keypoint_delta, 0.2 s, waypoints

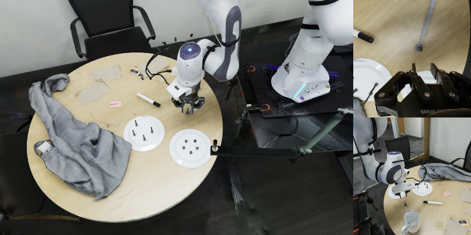R 47 844 569, 1 100 1, 99 -1 -12, 41. Camera 925, 0 85 53, 100 0 0

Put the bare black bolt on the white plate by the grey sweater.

R501512522502500500493501500
